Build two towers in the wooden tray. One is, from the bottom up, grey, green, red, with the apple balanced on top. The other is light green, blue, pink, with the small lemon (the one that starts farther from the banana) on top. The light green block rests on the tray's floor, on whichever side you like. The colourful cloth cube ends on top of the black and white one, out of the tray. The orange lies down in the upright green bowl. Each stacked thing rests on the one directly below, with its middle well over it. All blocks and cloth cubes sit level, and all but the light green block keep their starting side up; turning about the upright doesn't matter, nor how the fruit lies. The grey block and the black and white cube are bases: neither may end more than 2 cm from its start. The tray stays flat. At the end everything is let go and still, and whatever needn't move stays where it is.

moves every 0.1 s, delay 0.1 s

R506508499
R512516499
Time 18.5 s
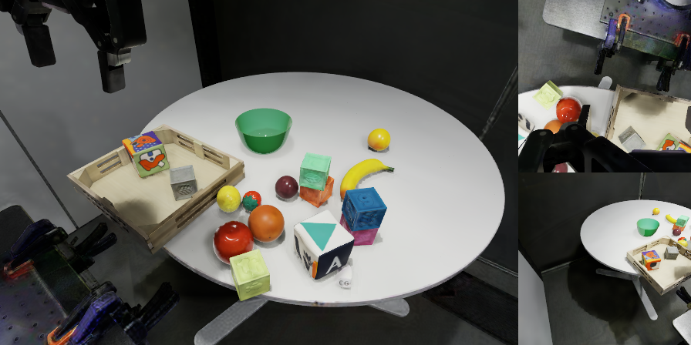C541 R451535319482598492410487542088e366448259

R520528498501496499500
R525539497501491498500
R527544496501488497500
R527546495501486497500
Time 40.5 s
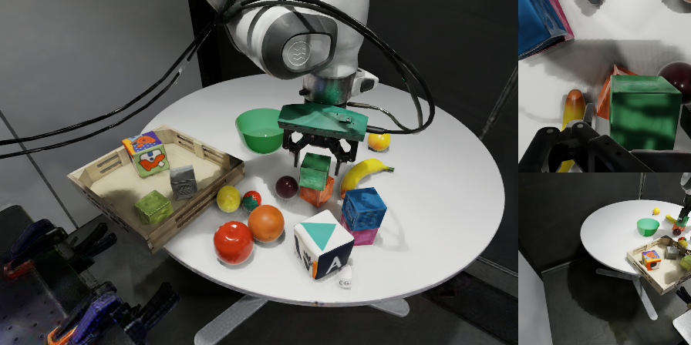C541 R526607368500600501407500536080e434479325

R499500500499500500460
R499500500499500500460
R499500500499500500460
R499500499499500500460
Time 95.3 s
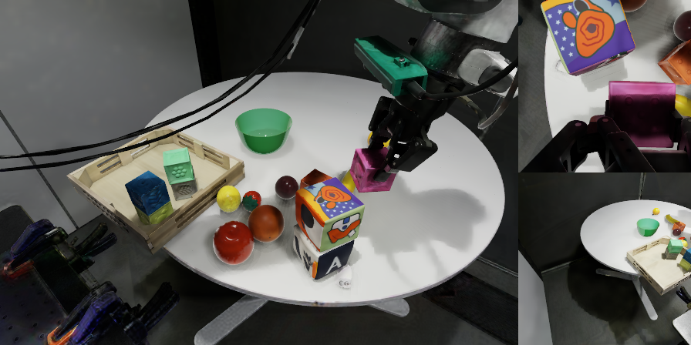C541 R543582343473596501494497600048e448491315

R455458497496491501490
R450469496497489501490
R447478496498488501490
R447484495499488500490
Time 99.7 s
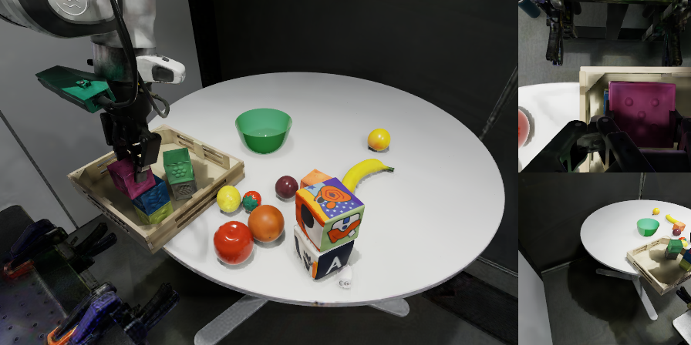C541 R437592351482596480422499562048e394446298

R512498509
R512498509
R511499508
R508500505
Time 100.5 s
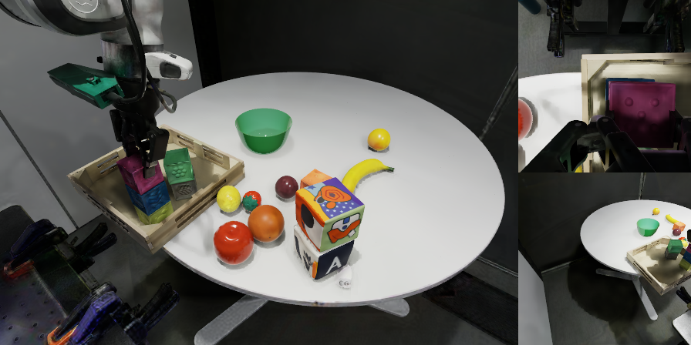C541 R440592354484597481423500564048e395446301

R500498497
R499498497
R499498497
R499498498
R499498498
R499498498
R499498499
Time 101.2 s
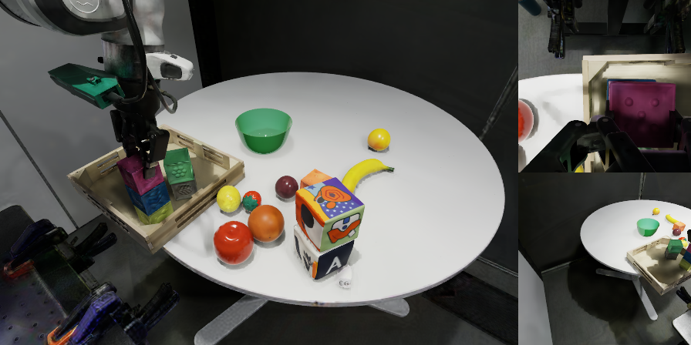C541 R440592353483597480423500564048e395446301

hold
hold
hold
hold
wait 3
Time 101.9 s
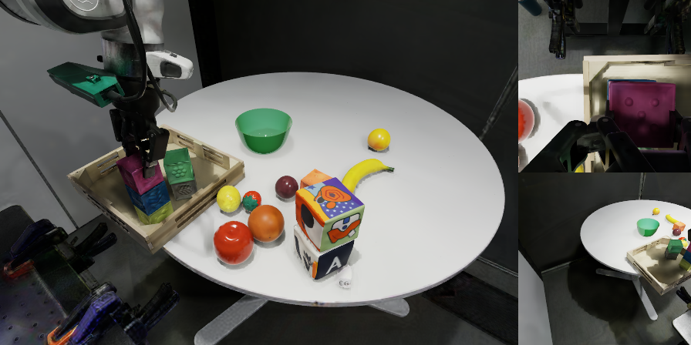C541 R440592353483597480423500564048e395446300

hold
hold
R499501499500499500536
R499501499500499500536
R499501499500499500536
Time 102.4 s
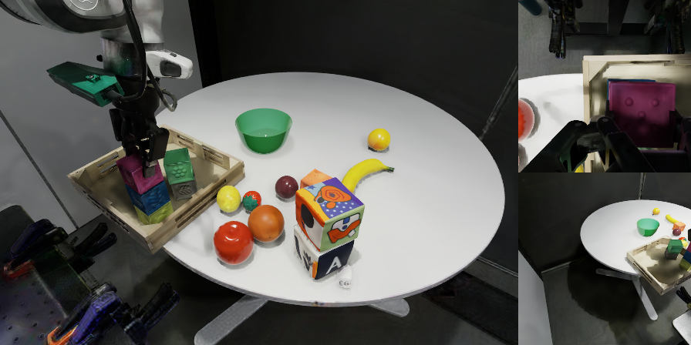C541 R440592353484597480423500564052e395446300

R500501499500500500528
R499491498499499501518
R499480496498499502509
R509463499500494501500
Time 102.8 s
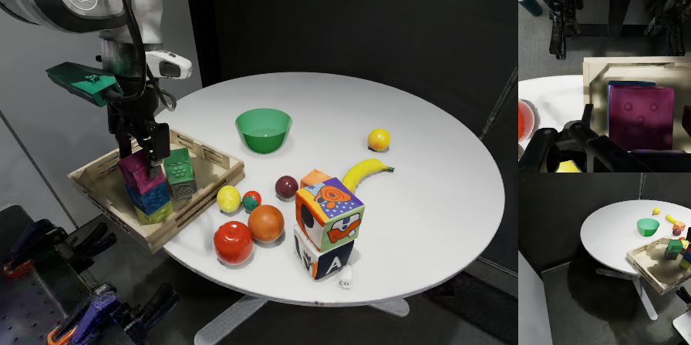C541 R440591353483596479423500563084e394446299

R521449504502489499500
R534451508504483498500
R541459510504480498500
R537473509503482499500
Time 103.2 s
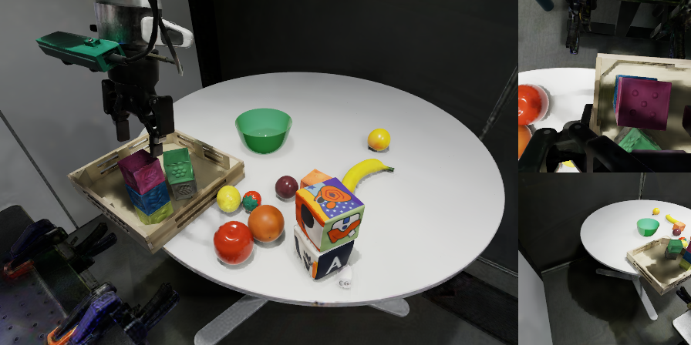C541 R445579353487597479416501555085e391445293

R540485509503482500500
R545493510503481500500
R542498510502483500500
R547503512502482500500
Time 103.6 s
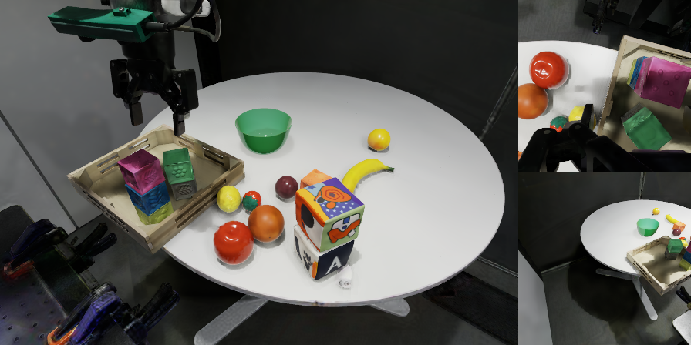C541 R455572354492598481408500539085e391444292

R551508515502480500500
R548510516502482500500
R552514517503481499500
R554517517503480499500
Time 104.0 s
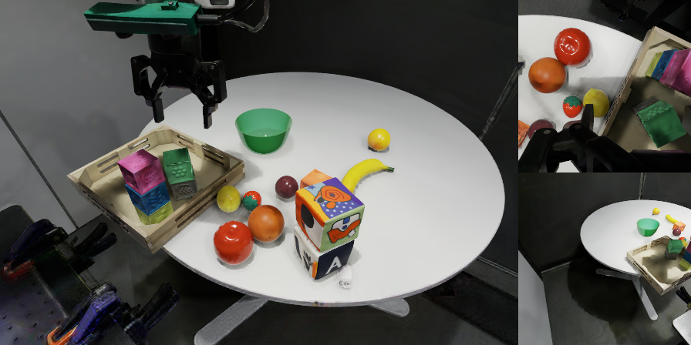C541 R466571356495598483402499522085e394445295

R549517516503482499500
R551519516503481499500
R552521518504480500500
R547520518504482500500
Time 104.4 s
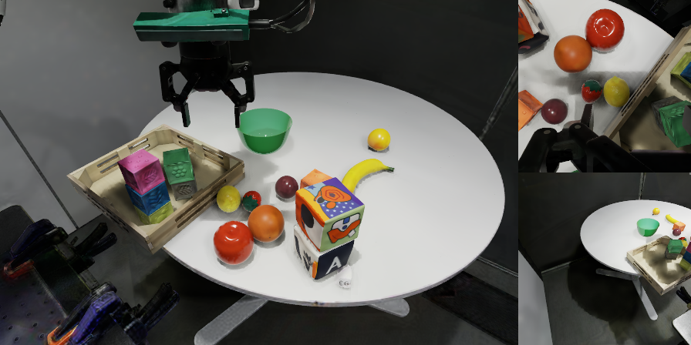C541 R477573357499599485400500504085e400447301

R549523518504482501500
R550525520505481501500
R545524519505483501500
R547527519505482501500
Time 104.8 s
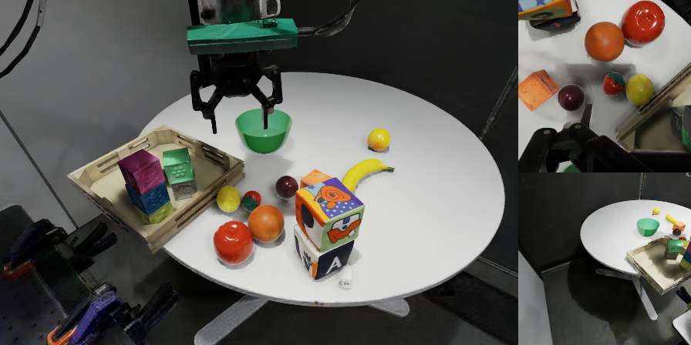C541 R489577359502599488401500485085e405451306

R548530520505480501500
R542528520505482501500
R544531521505482502500
R545533522505481502500
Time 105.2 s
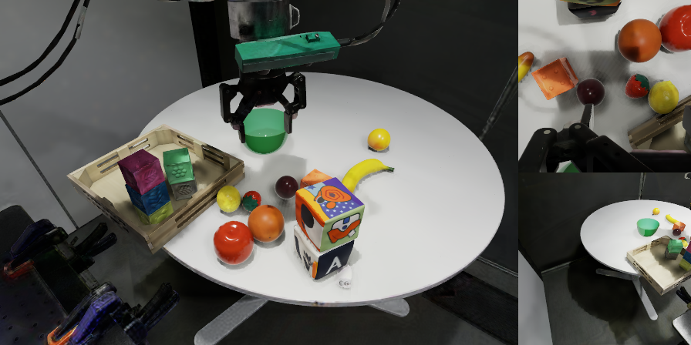C541 R500582360503600491405500467085e412455311

R541531521505483502500
R543535521505482502500
R543538521505480502500
R539536520505482502500
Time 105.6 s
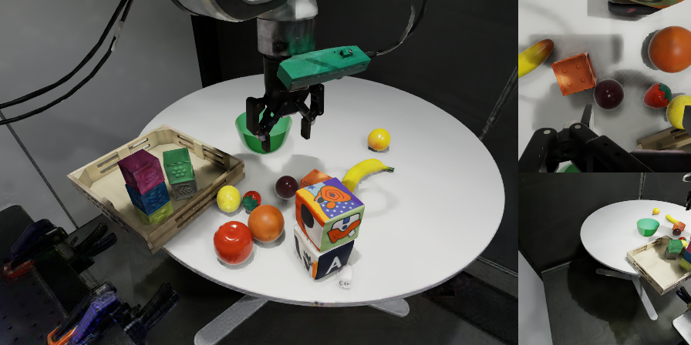C541 R510588362502600494413499451085e420461314

R538539520505483502500
R536540520505484502500
R533540520505485502500
R529536519504488501500
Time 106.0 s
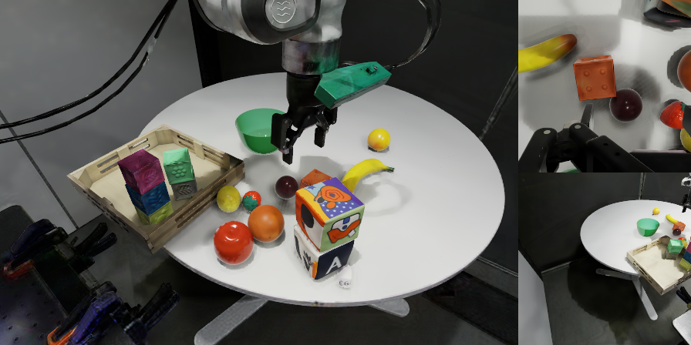C541 R519595364501600496422498437085e428468317

R523535517504492501500
R518532517504494501500
R514529516504496501500
R511527515504497500500
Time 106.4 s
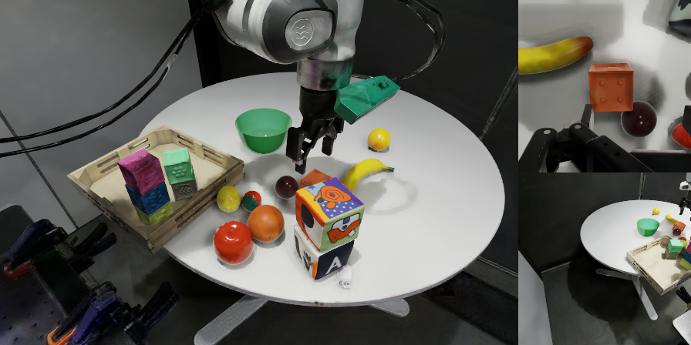C541 R524601365500600497428498431085e434474318

R510525514503498500500
R509524513503498500500
R509523513503498500500
R509523512503498500500
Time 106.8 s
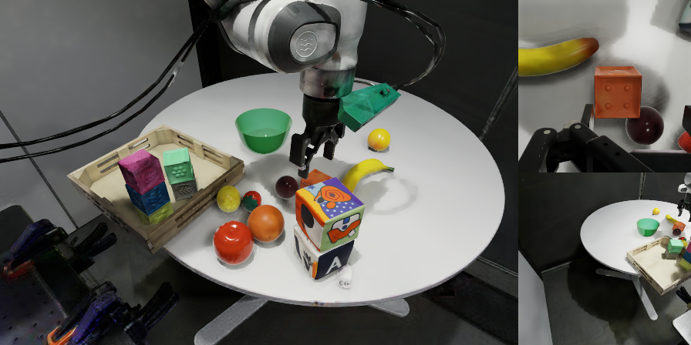C541 R525605366500600497429498430085e436477319

R508521512503498500500
R507519512503499500500
R506516512503499500500
R505515511503499500500
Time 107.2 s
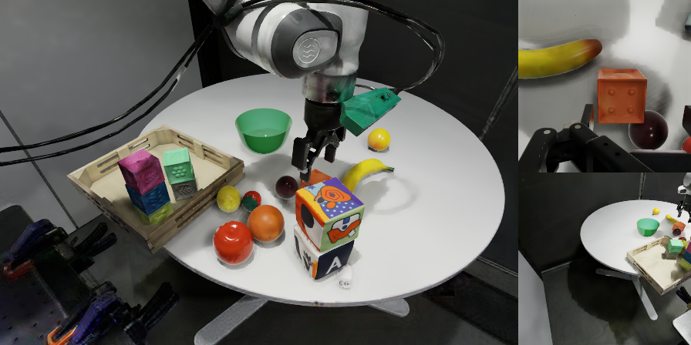C541 R526607366500600497430498429085e437478320

R505514511503499500500
R504514510503499500500
R504513509503499500500
R503510506
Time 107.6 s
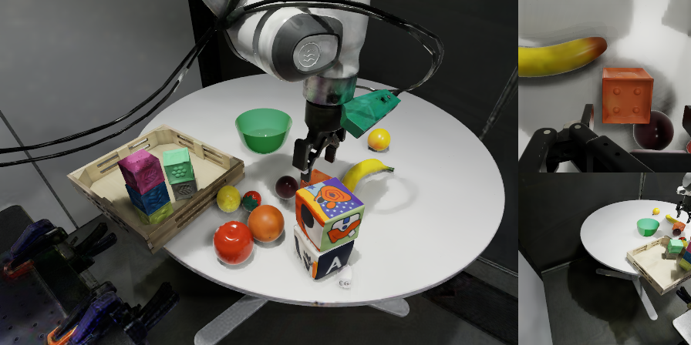C541 R527608367500600499430499429085e438480320

R502505504
R501501502
R500498500
R499497500
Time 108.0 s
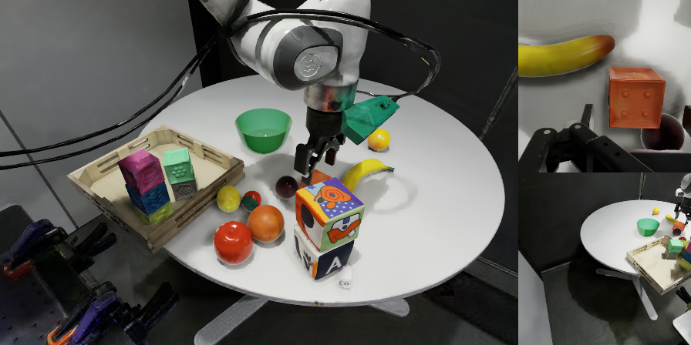C541 R528611369500600500430500428085e439482321

R498497499
R498498499
R498498498
R498498498
R498498498
R498498499
R497498499
R497498499
R498498499
R498498498
R497499498
R497500498
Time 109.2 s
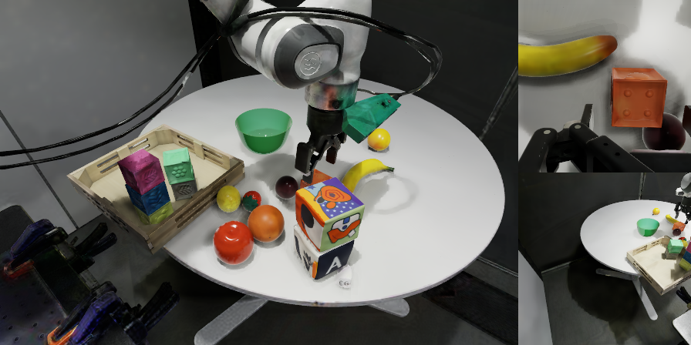C541 R528610369500600501430501428085e439482321

R497500498
R498500499
hold
hold
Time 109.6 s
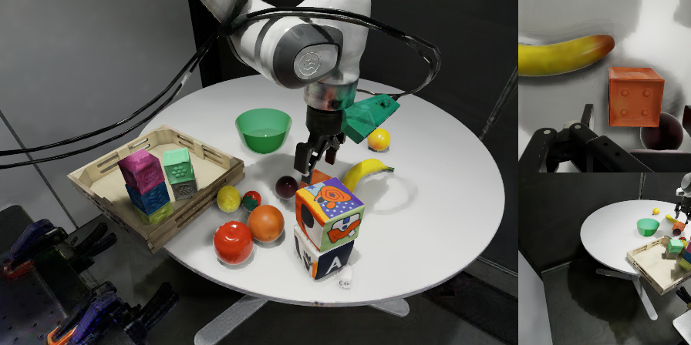C541 R528610369500600501430500428085e439482321

hold
R501503500
R501506500
R502509500
R503510501501500499500
R504513502
R505515502
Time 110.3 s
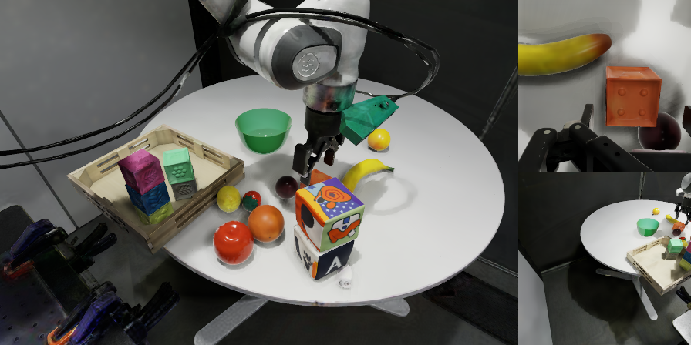C541 R527611368499600500430500428085e439481321

R506516503
R507517503
R507517503
R507518503500500499500
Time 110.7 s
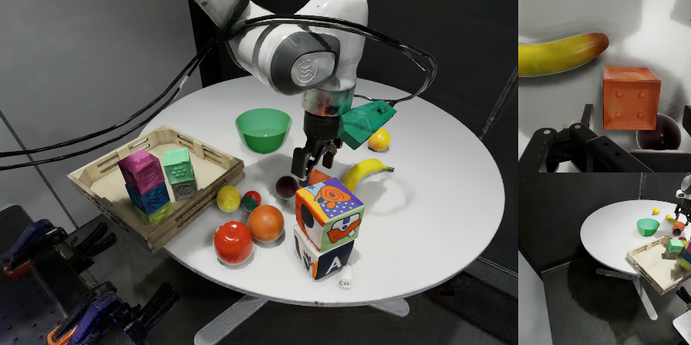C541 R526613368499600500430500428085e439482321

R507518503
R507518504
R508518504
R509515505
